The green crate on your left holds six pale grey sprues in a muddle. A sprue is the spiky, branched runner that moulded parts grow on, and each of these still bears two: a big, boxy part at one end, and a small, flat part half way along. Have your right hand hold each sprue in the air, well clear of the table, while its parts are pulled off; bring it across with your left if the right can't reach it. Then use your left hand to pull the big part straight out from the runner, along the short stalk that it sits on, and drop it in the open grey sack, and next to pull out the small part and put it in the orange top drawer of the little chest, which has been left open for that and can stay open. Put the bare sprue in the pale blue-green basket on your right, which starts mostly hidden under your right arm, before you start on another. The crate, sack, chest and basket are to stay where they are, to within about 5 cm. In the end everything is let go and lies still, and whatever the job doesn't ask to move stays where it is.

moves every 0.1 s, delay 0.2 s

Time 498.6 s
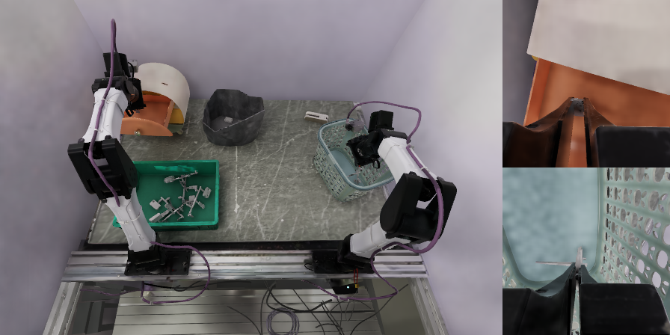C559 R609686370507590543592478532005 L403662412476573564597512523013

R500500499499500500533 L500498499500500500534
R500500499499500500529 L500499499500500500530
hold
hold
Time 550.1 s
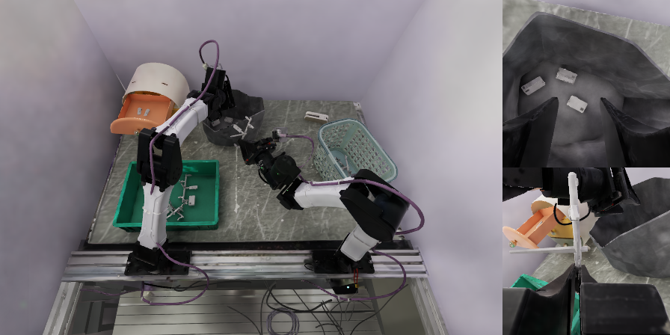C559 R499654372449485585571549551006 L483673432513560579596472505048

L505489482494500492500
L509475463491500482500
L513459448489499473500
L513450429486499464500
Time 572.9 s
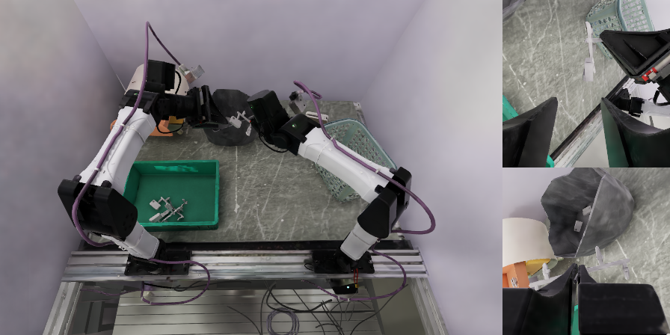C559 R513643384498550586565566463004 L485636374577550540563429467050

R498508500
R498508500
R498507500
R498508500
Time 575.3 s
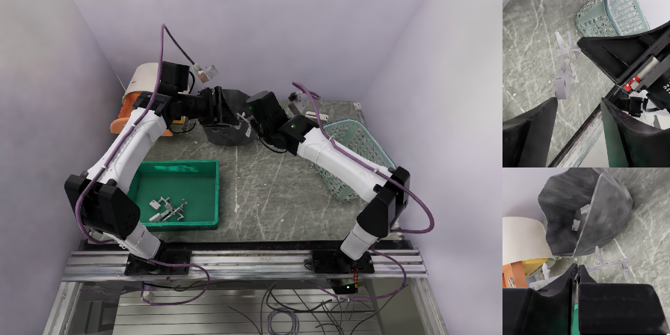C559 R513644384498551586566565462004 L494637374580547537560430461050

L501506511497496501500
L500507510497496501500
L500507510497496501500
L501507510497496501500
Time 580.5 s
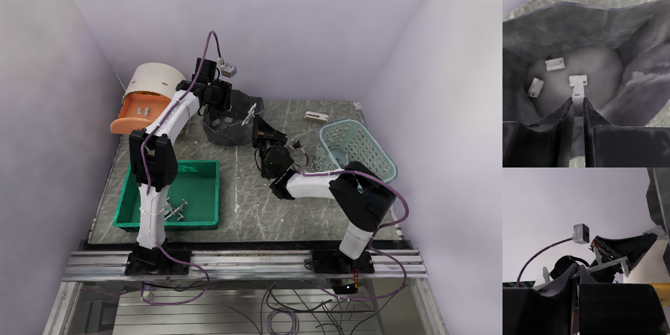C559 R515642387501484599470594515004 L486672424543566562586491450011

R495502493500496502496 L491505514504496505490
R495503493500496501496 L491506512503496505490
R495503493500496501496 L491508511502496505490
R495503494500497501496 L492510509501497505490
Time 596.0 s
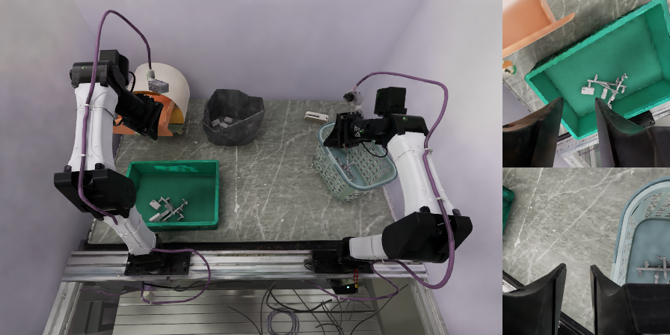C559 R566650366446566552583533544029 L431649365523594527588492454038

R410491491499499524500 L528574464491522493500
R411489492500500524500 L526575464491520493500
R412488493500501524500 L523564466492517493500
R413487493501501524500 L521554469493515493500
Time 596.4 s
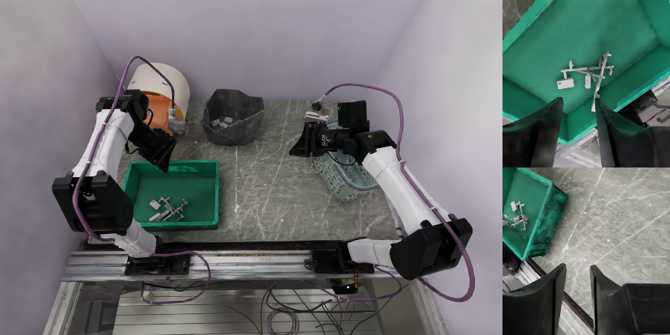C559 R534652357427555541569554549029 L439674348531595502575477438038

R418492492500501522500 L517536477495511494500
R422499492498500519500 L514524481496508494500
R436508494496500513500 L512512488498505495500
R448513495496500509500 L510507490498504495500
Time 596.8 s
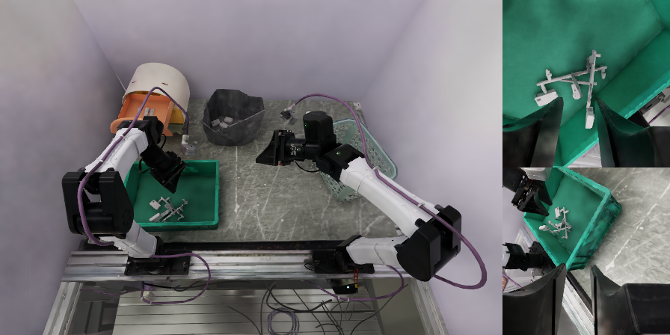C559 R508652349415541534553567552029 L442687340532594492568471433038

R469507501498502506500 L509504490498503495500
R484501506500504504500 L509503489498503495500
R493497509501505503500 L509503489497503495500
R496498509501505502500 L509503488497503495500
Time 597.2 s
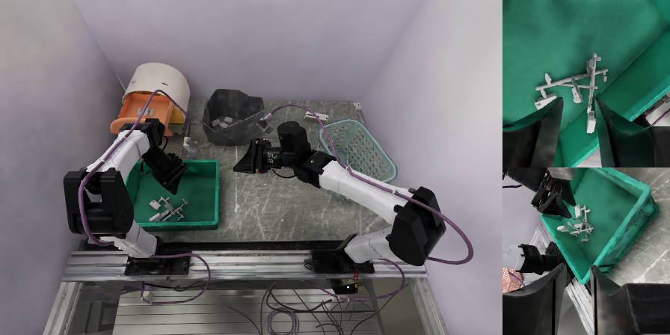C559 R496656346412538528547572551029 L442688341533594493568471432038

R497499508501504502500 L508502490497503496500
R497500507501504501500 L506501492498502497500
R497501506501503501500 L503499496
R498503504 L501499496
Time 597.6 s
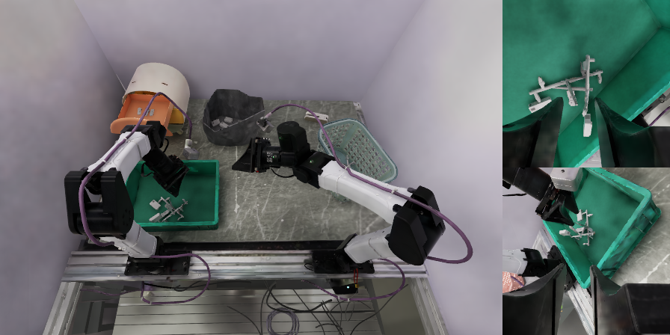C559 R495655347412536530547572551029 L444689339535593490565468432038

R499504501 L500499497
R500503500 L499500497
L499500497
L499500498
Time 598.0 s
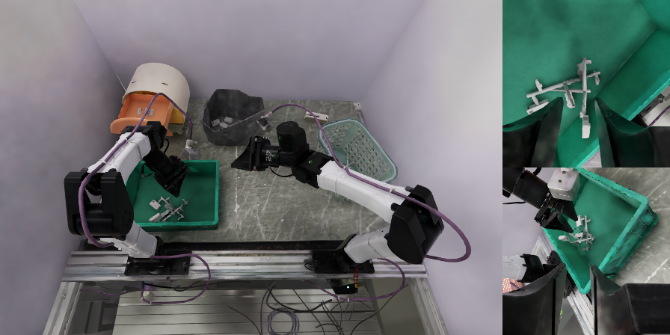C559 R495655348412536533548572550029 L444689338537592491564467431038

hold
hold
hold
hold
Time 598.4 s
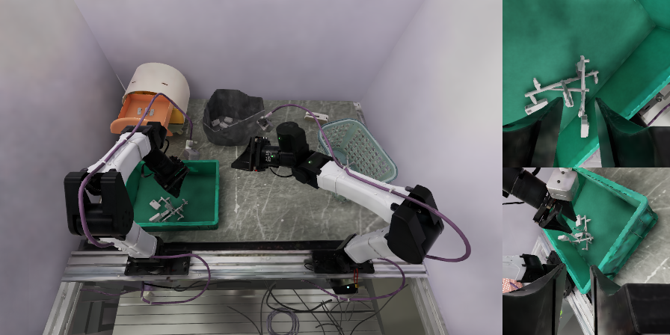C559 R495655348412536533548572550029 L444689338537592490564467431038

hold
L503507506503499500500
L507513511505498500500
L511522509505498500500
L514526508505499500500
L513526506503499500500
L511523506503498500500
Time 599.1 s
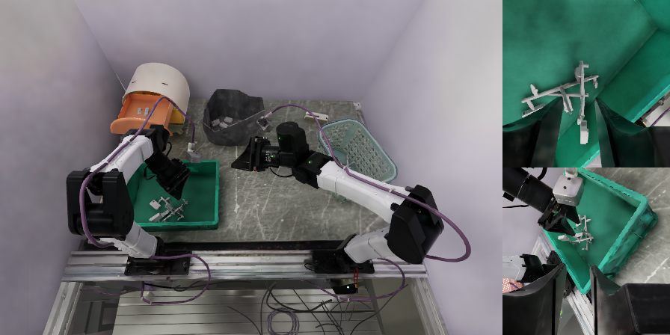C559 R495655348412536533548572550029 L446693337537592489564467431038

L508519506502498500500
L506517504
L505512505
L504509506
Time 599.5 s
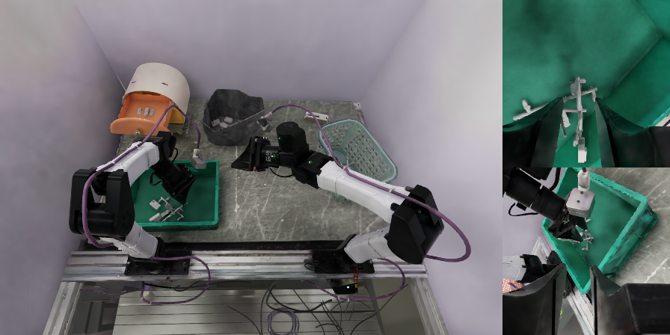C559 R495655348412536533548572550029 L449698335536593489563467430038

L503506507
L503506507
L502505506
L502505505
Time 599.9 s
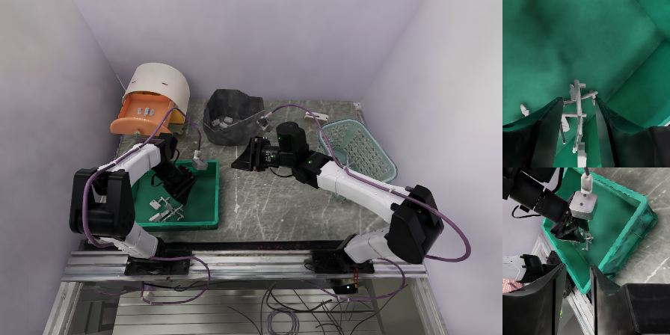C559 R495655348412536533548572550029 L449699335536593490563468430038

L501503503
L501502501
hold
hold
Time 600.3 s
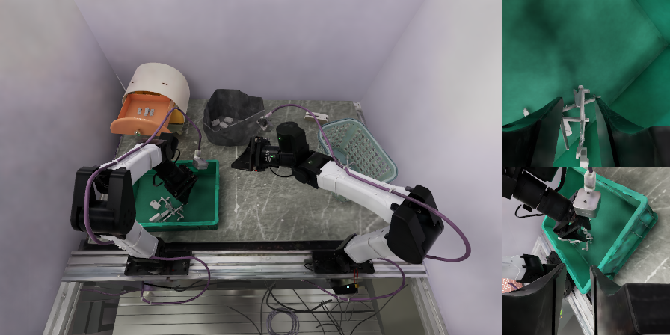C559 R495655348413536533548572550029 L450701337536593491564468431038

hold
hold
R500499500500500500512 L500499500499500500463
R500499500500500500512 L500499500499500500463
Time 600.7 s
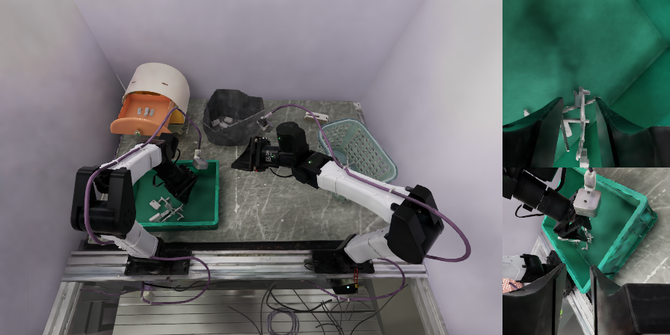C559 R495656348413536533548572550029 L450701337536593491565468431038

R499499500500500500509 L500499500499500500475
L500499500499500500494
L500499500499500500494
L500499500499500500494
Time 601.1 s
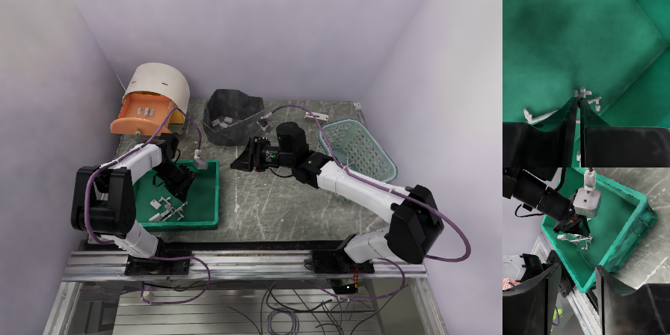C559 R495656348413536532548572549041 L450701337536593491565468431007

L499494500
L498488501
L497481501499501500494
L495476503
L493471502499501500494
L491468501
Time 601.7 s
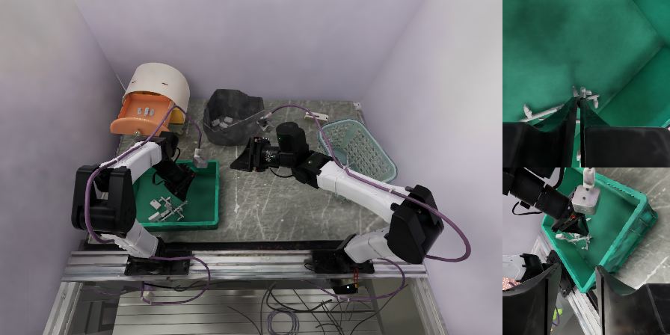C559 R495656348413536532548572549041 L450699337536593490565467431007

L495461504499498498494
L499457507500495495494
L512450515502486489494
L523445522504479484494
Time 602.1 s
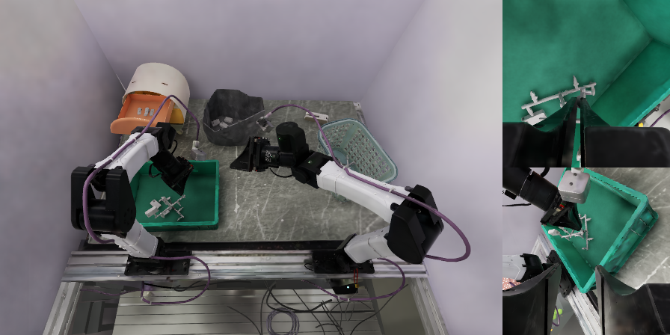C559 R495656348413536532548572549041 L449690340537592490565466432007

L537441534507468477494
L546437545510460472494
L551430553514455468494
L554422562519452466494
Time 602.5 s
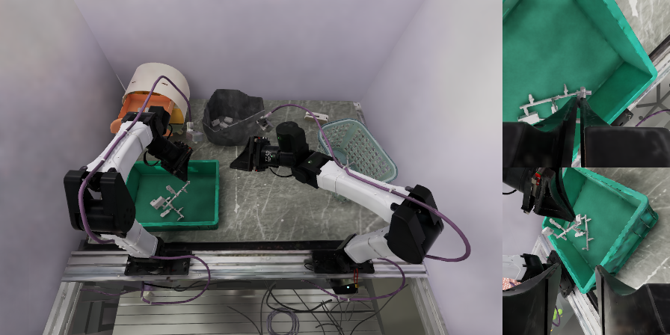C559 R495655348413536532548572550041 L457675348552585503573457447007

L554423556521457468494
L552430546520462469494
L543448530514472475494
L534461522511479481494
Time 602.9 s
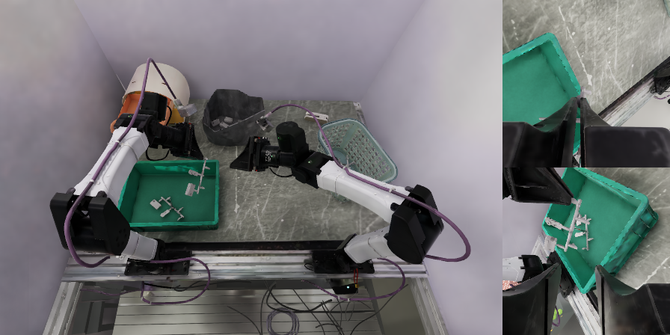C559 R495655348413536532548572550041 L471660360563569535577445469007

L518472520510485489494
L506480517509489494494
L498483516510491497494
L496485514510493499494
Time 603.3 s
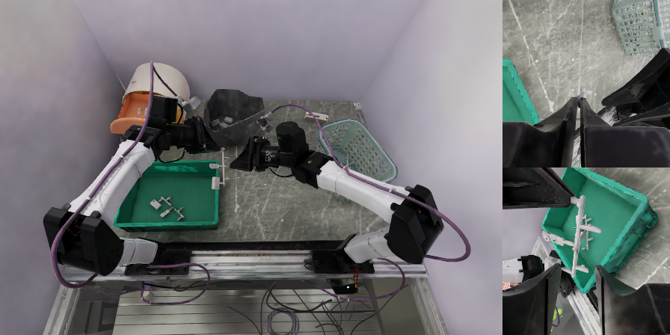C559 R495655348413536532548572550041 L482652362567557547571432481007

L495486512510495499494
L495486511510495500494
L496486510509496500494
L497489508507497500494
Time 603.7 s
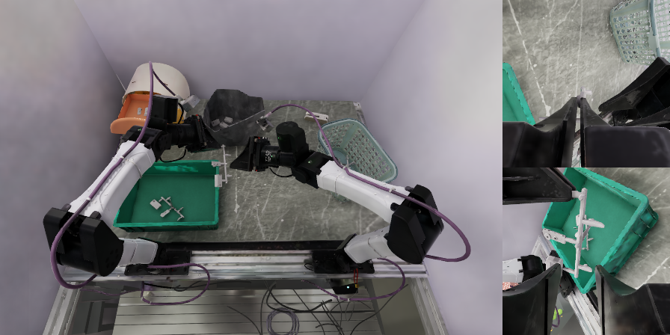C559 R495655348413536532548572550041 L482651364566556550571432482007

L498494507505499500494
L499499504
L500501502
L500503500
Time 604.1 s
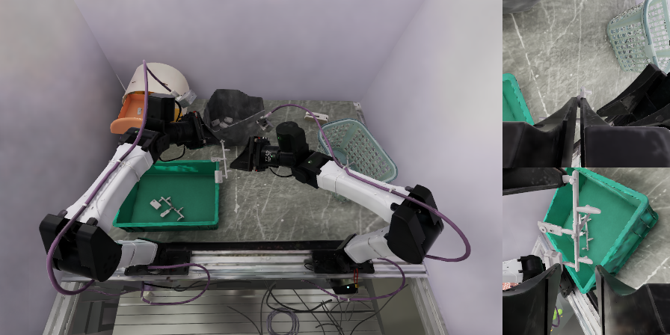C559 R495655348413536532548572550041 L482648366565551556571433479007

L500503499
L500503499
L501503499
L501502499
L500502499
L500502499
L500502499
L501502499
R495499503501504501500 L501502499
R490498507503507502500 L500502499
R483499506503506502500 L500502499
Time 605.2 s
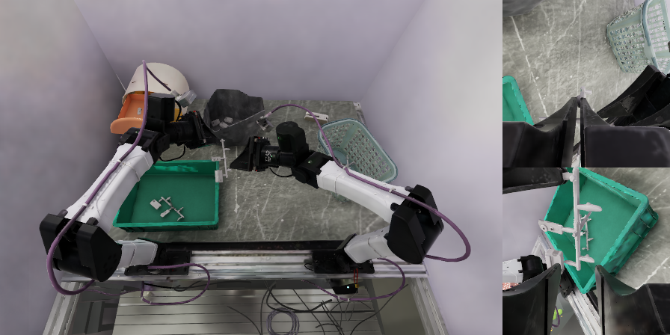C559 R494655348413536533548572550041 L482648366565551556571433478007

R478499507503504503500
R478501510502503502500 L501502499
R479501512502502502500 L500502499
R485503510501502502500
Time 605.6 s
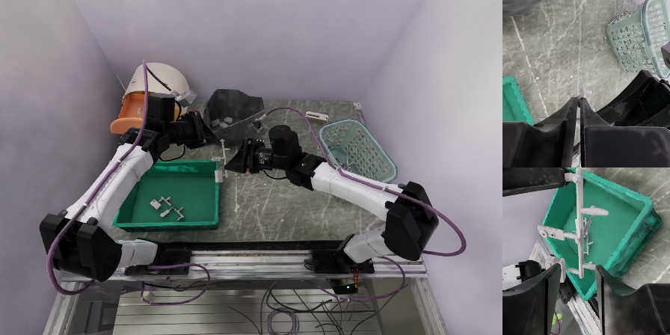C559 R489658348414537535550572549041 L482648366565551556571433478007

R489506507501501501500
R494503504
R496499503
R498496503
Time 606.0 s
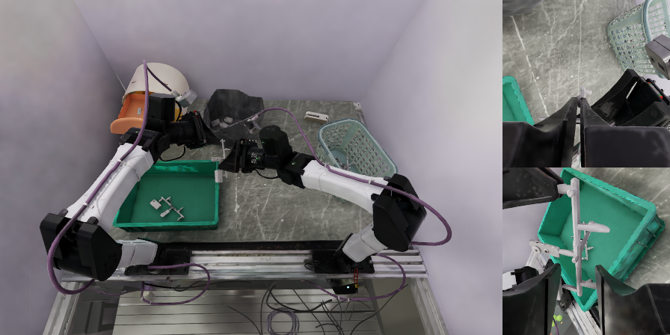C559 R485661350414538535551572548041 L482648366565551556571433478007

R498495503
R498495503
R499496503
R499497502
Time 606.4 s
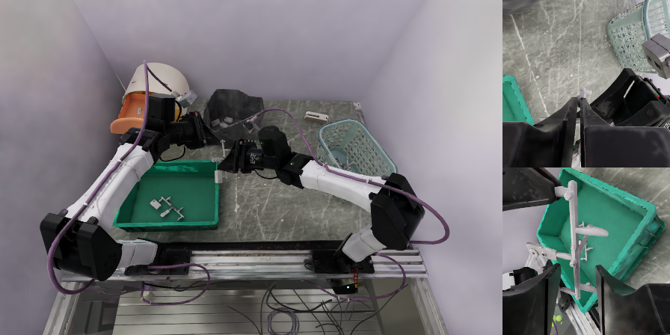C559 R485661350414537535551572548041 L482648366565551555571433478007

R500498501
hold
hold
hold
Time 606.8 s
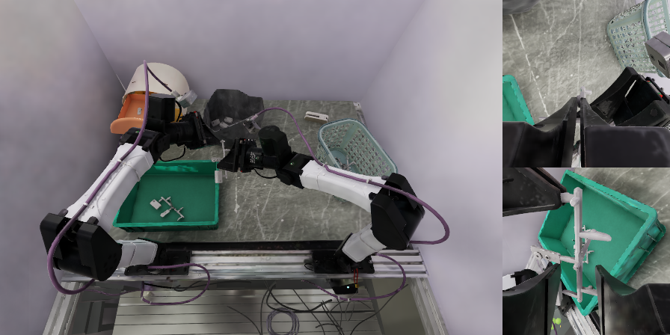C559 R484660351414536536550572549041 L482648366565551555571433478007

R500500500499500500460
R500500500499500500460
R500500500499500500472
R500500500500500500495
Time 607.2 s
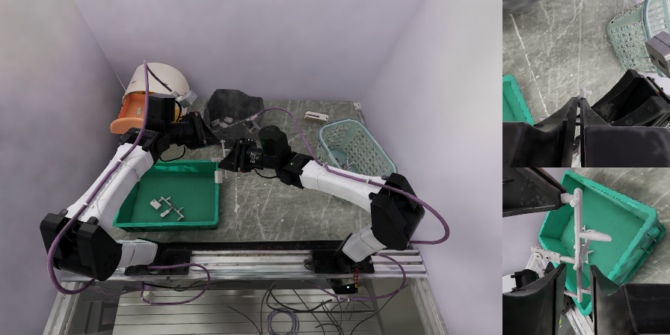C559 R484660351414536536550572548017 L482648366565551555571433478007

R500500500500500500495
R500500500500500500495
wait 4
L500499500500499500524
L500499500500499500524
L500499500500499500521
hold
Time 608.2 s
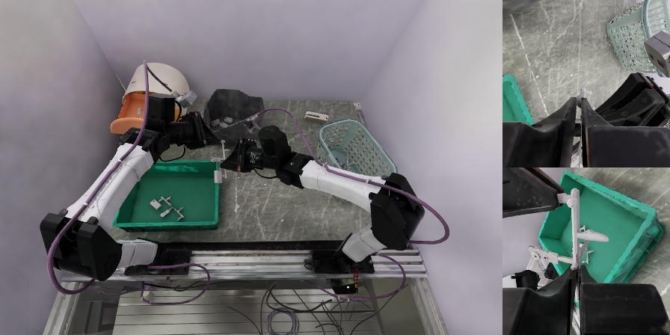C559 R484660351414536536550572548006 L482648366565551555571433478018

hold
hold
hold
R500499500 L495496490498502501500
L490493479496505502500
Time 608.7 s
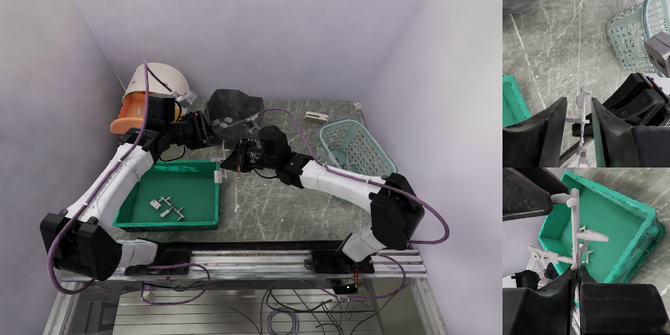C559 R484660351414536536550572548006 L482648366565551555571433478029

R502497502502499499495 L483482472496507504500
R504496503503497498495 L477467470499510505500
R514493514506497497495 L487463476501514506500
R524492523509497495495 L498470480500517508500
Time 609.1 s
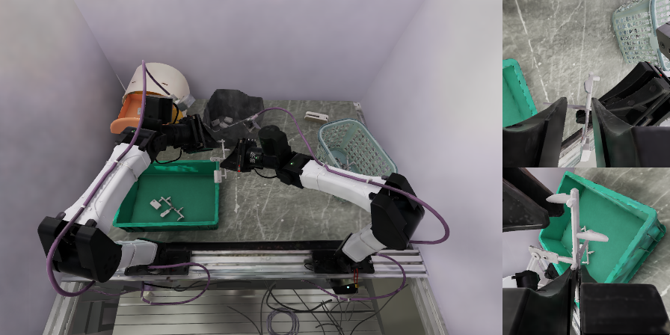C559 R484659351414535537550572548006 L477647361564557551573434482029

R537490538510500494495 L524494483497520509500
R545486548511502493495 L543515487493522510500
R542488542509502494495 L551531484490522509500
R536494534507502495495 L545533486491519508500
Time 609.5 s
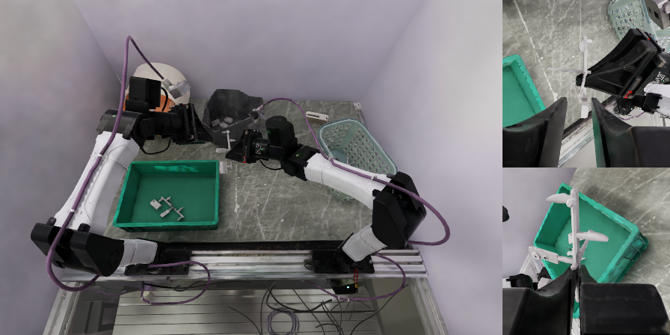C559 R492654362416534542553566553006 L481639357567561542573439471029

R522505515503499495495 L525520493496511506500
R512510503500498495495 L511507498500506503500
R504509496499497496495 L502498502503503502500
R502507496499497497495 L500496503503502501500
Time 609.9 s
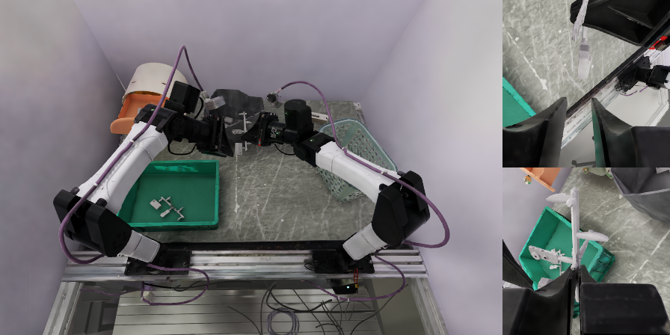C559 R501651372419532548557562554006 L492649353568569525572440467029

R502507496499497498495 L500496502503502501500
R502506497499497498495 L501496502503502501500
R502506497 L501496502503502500500
R501505498 L501498502
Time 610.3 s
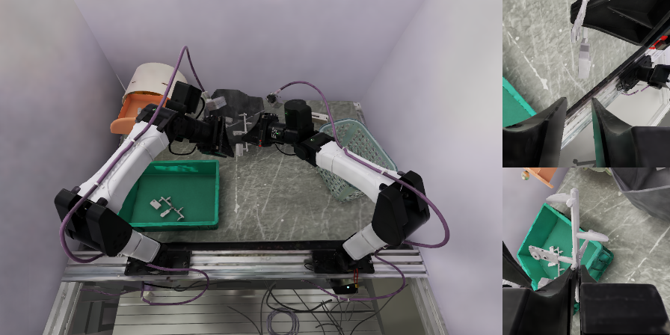C559 R501651372418533547557561555006 L492648353568569525573440466029

R501503499
hold
hold
hold
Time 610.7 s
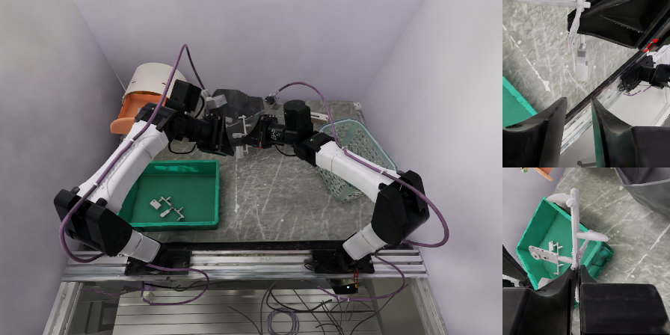C559 R501653370418535544556561556006 L492648354568569526573442464029

hold
hold
L504501502501500500521
L508502505502500501521
L513506507502500501515
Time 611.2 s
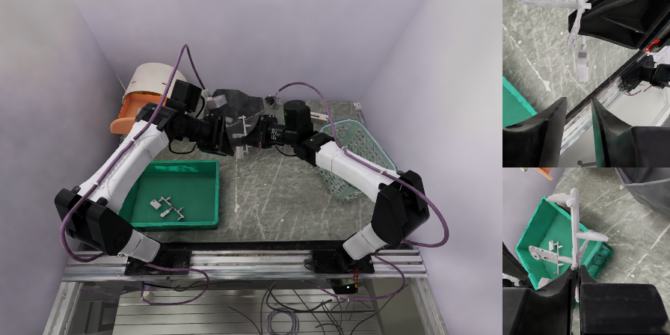C559 R501653370417535544556561556006 L492648354568569525573442464032

L517509511
L517512512502498500500
L517515512502497499500
L514515509501497499500
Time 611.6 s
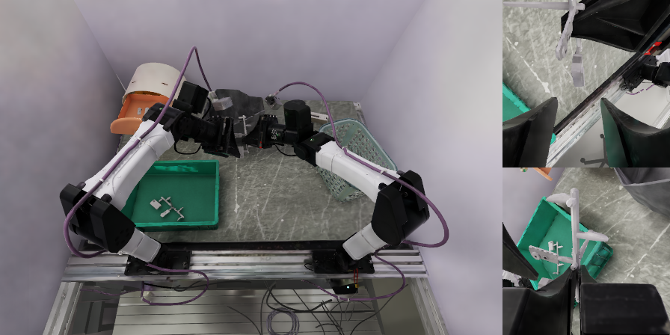C559 R501653371418535544556561556006 L496651354568570523572443461050

L511518506499498500500
L507515505498497500500
L504512504498497500500
L501509503498497500500
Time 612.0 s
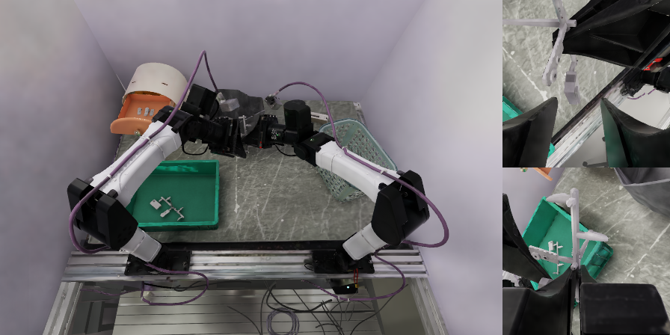C559 R501653371418535544556561556006 L500653356568569524572443460050

L500507502499497500500
L500507502499497500500
L500508502499497500500
L500506501
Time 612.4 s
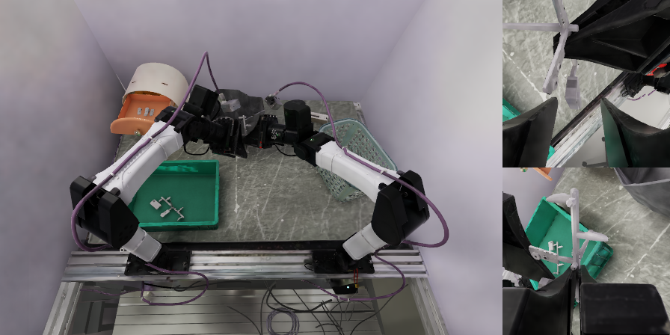C559 R501653371418535544556561556006 L500654356568569524572443460050

L500503501
hold
hold
hold
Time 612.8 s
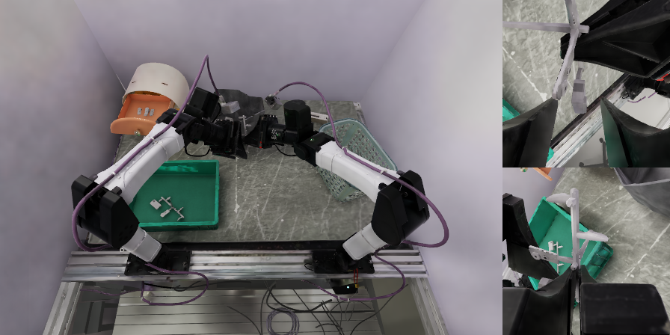C559 R501653371418535544556561556006 L500656357567570525573443463050

L500499498
L500499498
L500499498
L499498499
L499498499
L499498499
L499498499500500500460
L499498499500500500460
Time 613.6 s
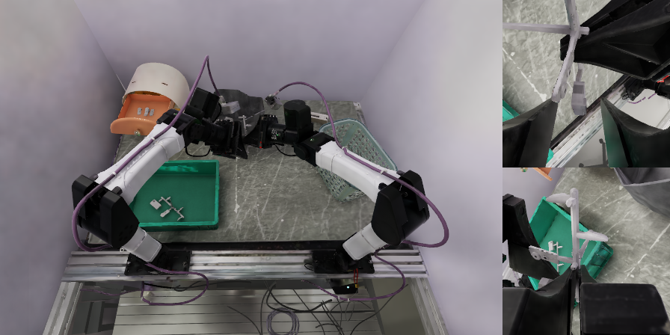C559 R501653371418535544556561556006 L500656357567570525573443463050

L499498499500500500462
L499498500500500500489
L499498500500500500490
L499498500500500500490
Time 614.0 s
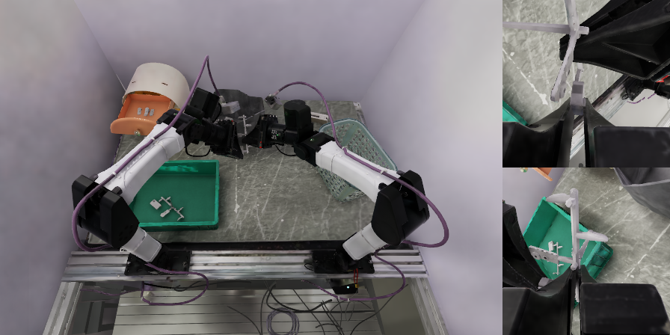C559 R501653371418535544556561556006 L500656357567570525573443463011

L499498499500500500490
L497498497
L495497495499501501490
L491496492
L489495490
R500501500 L486493486
R501501501 L482492485
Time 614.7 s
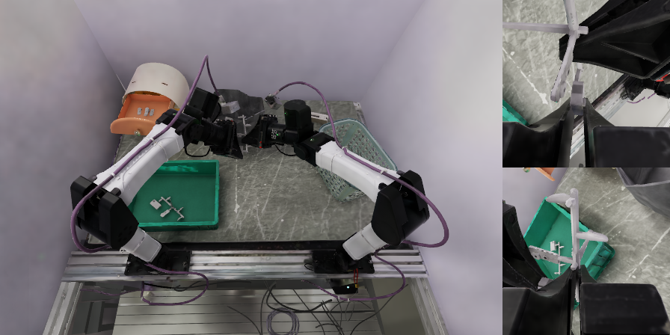C559 R501652370417534543555562557006 L500655356567570525573443463011

R504502503498503497495 L479489486500502501490
R508505504496505495495 L477486489501502501490
R510498509492507495495 L477490504504501503490
R509489512491508496495 L480494519506501504490
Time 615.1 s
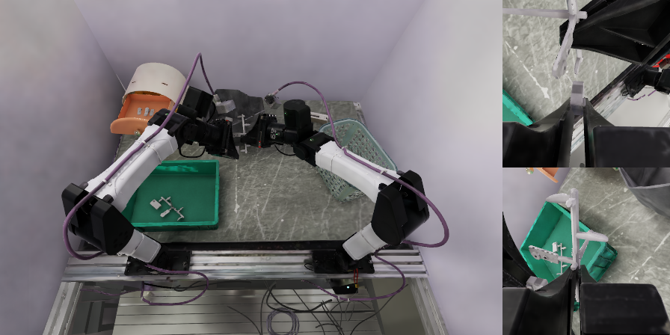C559 R501652371418535545557562554006 L495651354566570527574444463011

R509482518490510498495 L479499545510498507490
R510483521489511499495 L476505565512495509490
R506491515490508499495 L473515582512492512490
R503497509492504500495 L471520591513491514490
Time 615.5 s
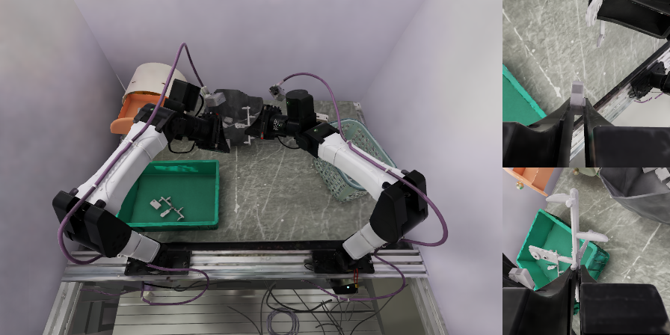C559 R504646376423538551562561548006 L489648359564569533576449461011

R500506500492501499495 L471518596515490515490
R499510496493500499495 L470514598516490515490
R498508495494499500495 L469513600517488515490
R497505496495499501495 L467514601517487515490
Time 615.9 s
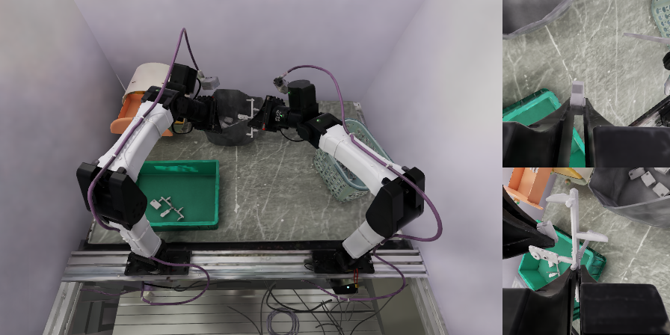C559 R506645381427542554566563541006 L480654386550573547586464465011

R496503496496499501495 L474520598518484516490
R496503496496499502495 L481524593519481516490
R496502496497499502495 L501535575517482516490
R496502496497499502495 L516541560515483515490
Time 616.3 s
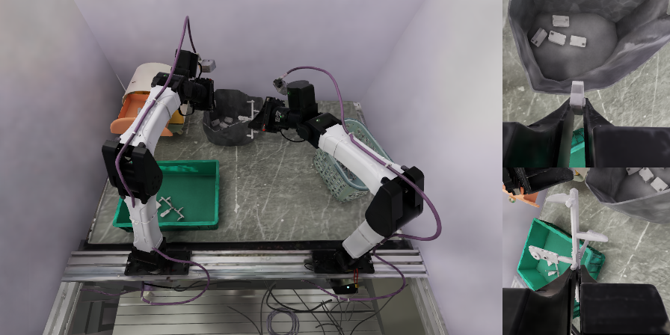C559 R506646380427544553567563540006 L474658410535572561594478472011

R496502497497499501495 L535541538511490513490
R497502497 L544539525508494509490
R497502497 L529524518507495505490
R498499497 L511510517507495502490
